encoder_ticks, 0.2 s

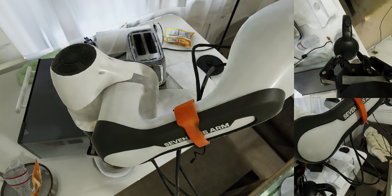R joints 24 28 26 -96 -13 124 3, 462 500 218, 0 5 -100, -80 60 3, 55. Camera 236 495 768, 45 -29 -85, -52 -85 1
2323,2363,2348,959,1898,3458,2078,55

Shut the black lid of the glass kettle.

2350,2412,2324,1015,1865,3422,2106,55
